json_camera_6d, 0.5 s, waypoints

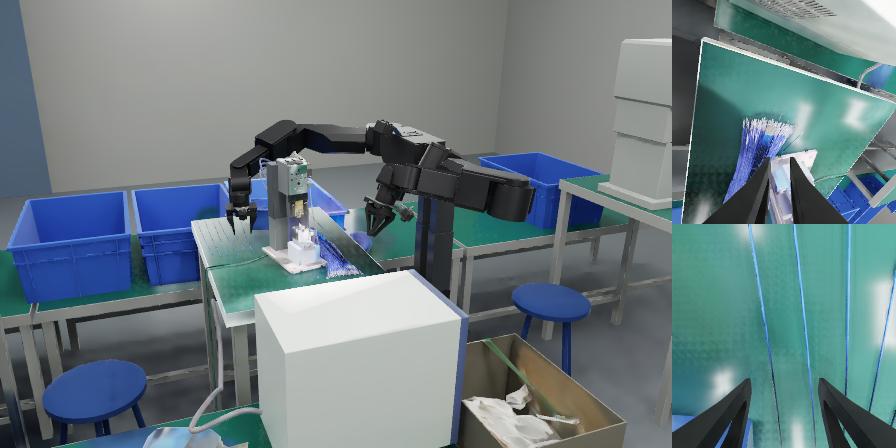R -320 23 2022, 0 94 34, -98 7 -19, 52. L 102 23 1653, -35 92 19, -70 -12 -71, 15. Camera 739, 0 -94 -34
{"right": {"position": [-0.320, 0.023, 2.022], "rotation": [0.206, 0.337, -0.919, -0.979, 0.070, -0.194], "gripper": 0.052}, "left": {"position": [0.102, 0.023, 1.653], "rotation": [0.626, 0.381, -0.681, -0.695, -0.123, -0.708], "gripper": 0.015}}

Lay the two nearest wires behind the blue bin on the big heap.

{"right": {"position": [-0.324, 0.035, 2.029], "rotation": [0.192, 0.342, -0.920, -0.981, 0.060, -0.183], "gripper": 0.054}, "left": {"position": [0.102, 0.023, 1.654], "rotation": [0.621, 0.389, -0.680, -0.696, -0.124, -0.707], "gripper": 0.015}}
